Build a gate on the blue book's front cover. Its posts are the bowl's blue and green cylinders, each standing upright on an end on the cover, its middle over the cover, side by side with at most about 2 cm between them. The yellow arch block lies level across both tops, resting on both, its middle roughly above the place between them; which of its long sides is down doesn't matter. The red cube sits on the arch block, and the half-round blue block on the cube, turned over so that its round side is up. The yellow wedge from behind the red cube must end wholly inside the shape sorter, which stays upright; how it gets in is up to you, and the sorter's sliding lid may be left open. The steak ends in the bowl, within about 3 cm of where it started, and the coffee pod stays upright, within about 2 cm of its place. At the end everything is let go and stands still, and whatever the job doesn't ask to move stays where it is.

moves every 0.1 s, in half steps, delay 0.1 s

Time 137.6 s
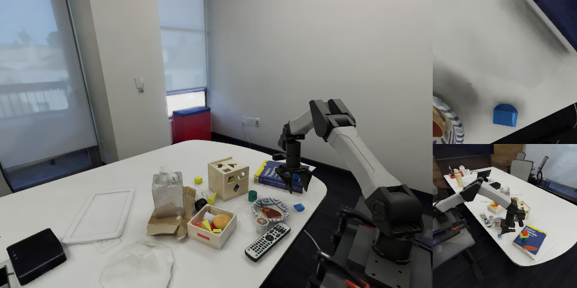C521 R577632451504599486597499524067

R499532494499516504500
R500536488495514503500
R498536486495508503500
R494534489495504503500
R493530491
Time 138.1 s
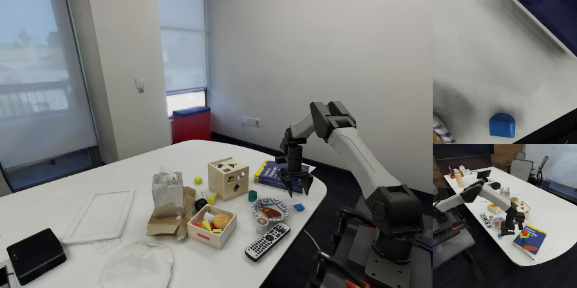C521 R578637451504599487598499517067

R493530491
R493532493
R495530491
R494530489
R494528489
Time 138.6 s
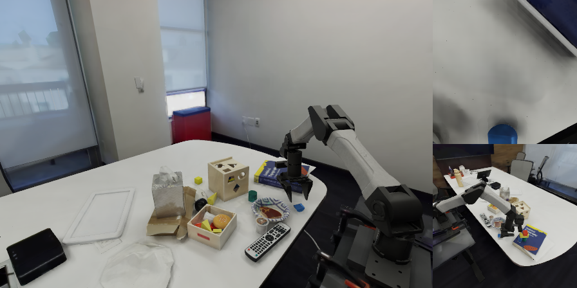C521 R578642451504599487599499517067

R493524491
R495522491
R493522491
R493522491
R495518491
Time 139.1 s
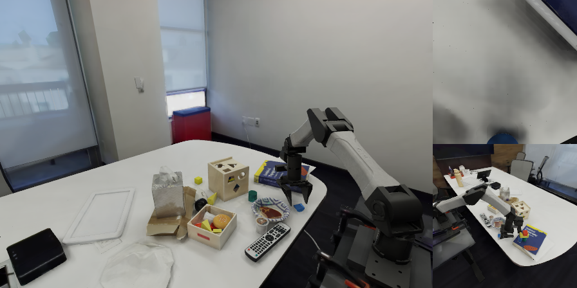C521 R578646450504599487599499517067

R495512493
R493508493
R493506495
R495504495
R495504495
R495504495
R495504495
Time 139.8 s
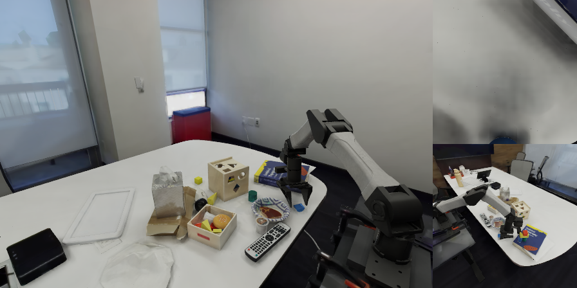C521 R578648450503599487599499517067

R496502497
hold
hold
hold
hold
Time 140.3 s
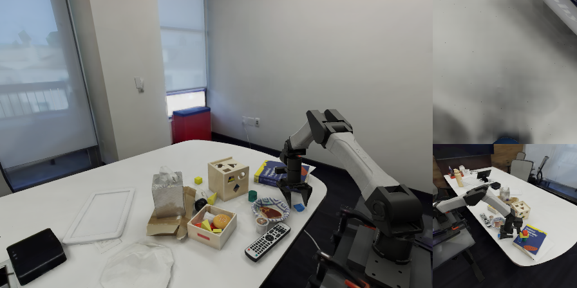C521 R577648449502599486599501517067

R500498502502500498460
R500500502502500498460
R500498500500500498470
R502496502500500498490
R502496502502500498491
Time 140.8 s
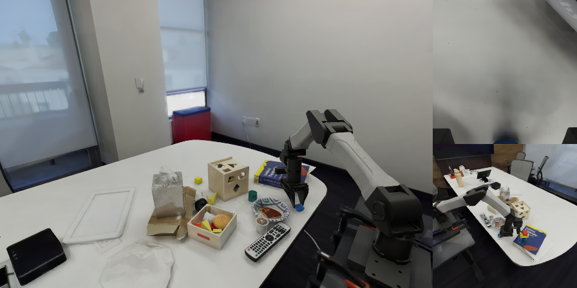C521 R577649449501599486599501516032

R501496504502500498491
R498452512506500501491
R496410524512500500490
R497378534523496506490
R497354548535492511490
R496384538538484518490
R501430520537478522490
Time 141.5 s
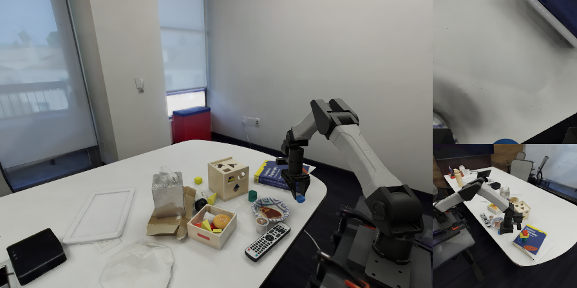C521 R577636451500600494599501517032

R503470494529472525490
R503488480522470526490
R500484488524468526490
R496474499530468529490
R493468505536468530490
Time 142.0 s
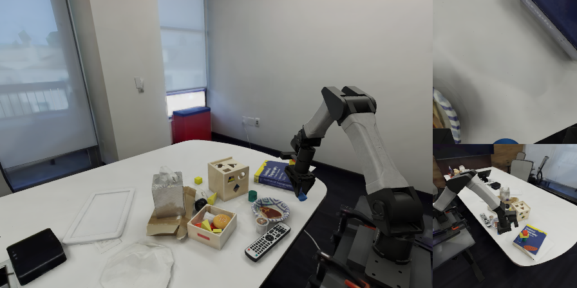C521 R578635449485598511595511530031

R493470505536468530490
R492474499534466529490
R492478499534466529490
R490486497532466529490
R491494495530468531490
